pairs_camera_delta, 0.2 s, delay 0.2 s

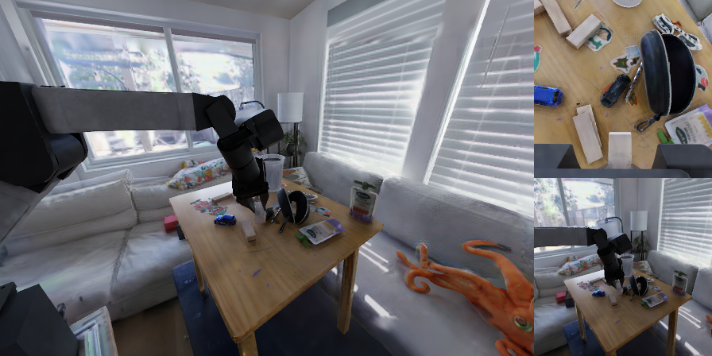R -21 77 465, 21 58 79, 97 -21 -11, 22. Camera 355, -3 -92 -38

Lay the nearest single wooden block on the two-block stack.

position x=-30 y=+14 z=+31 rotation rx=-1.2 ry=-18.1 rz=-3.4 grip=-22
